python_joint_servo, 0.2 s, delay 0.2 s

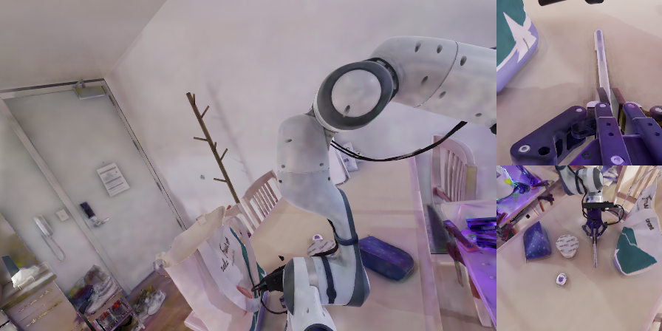R joints 12 51 13 -113 -99 113 -20, 583 64 16, 52 -70 -49, -80 -60 0, 9. Camera 224 536 613, 57 -79 -23, -79 -47 -39
arm.servo_j([0.207, 0.898, 0.224, -1.965, -1.730, 1.970, -0.342])
arm.gripper.move(0.009)

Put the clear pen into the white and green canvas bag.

arm.servo_j([0.082, 0.542, 0.293, -2.179, -1.632, 2.182, -0.485])
arm.gripper.move(0.000)
